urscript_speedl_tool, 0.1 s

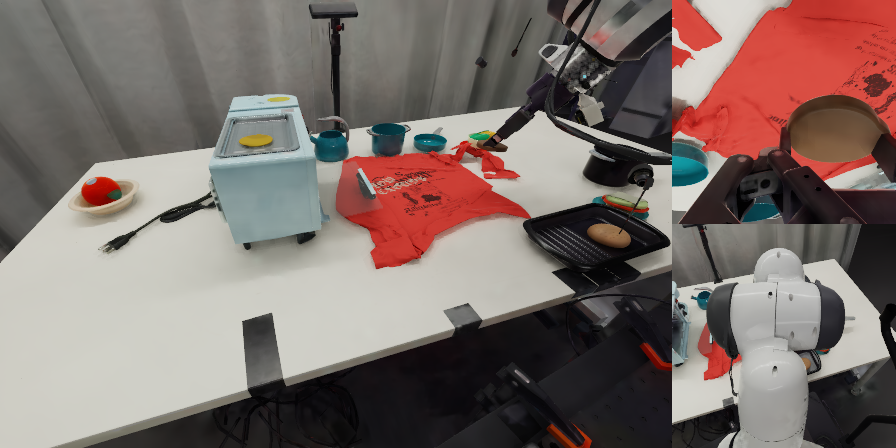R 368 270 640, -50 84 22, -59 -14 -79, 63. Camera 404, -2 62 78, 100 3 0

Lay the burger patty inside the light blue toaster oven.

speedl(in_tool([-0.274, 0.155, 0.197, -0.44, -0.20, -0.66]), a=5)
rq_move(112)
